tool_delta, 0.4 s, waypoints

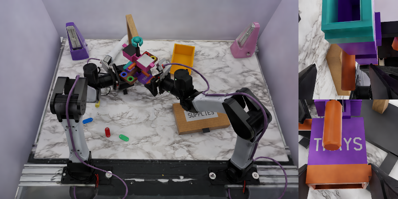R 18 814 568, -76 21 62, 63 0 78, 55. L -71 835 582, 90 12 42, 19 -97 -13, 52. Camera 936, 1 87 50, 100 -1 0

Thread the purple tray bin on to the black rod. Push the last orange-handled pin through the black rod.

R500500500500500500488 L500503498499500503501
